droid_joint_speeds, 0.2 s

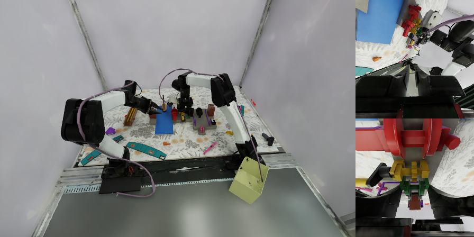R joints 36 135 118 -74 1 -54, 369 -72 57, 1 -1 -100, 100 -1 1, 72. L joints -12 71 47 -28 40 -66, 255 118 177, 34 -72 -60, 49 -41 77, 17. Camera -381 67 707, 73 -6 -69, -8 -100 0

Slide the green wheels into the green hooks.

[0.01, 0.02, 0.04, -0.01, 0.00, 0.01, 0.23, 0.00, 0.00, 0.00, 0.00, 0.00, 0.00, 0.79]
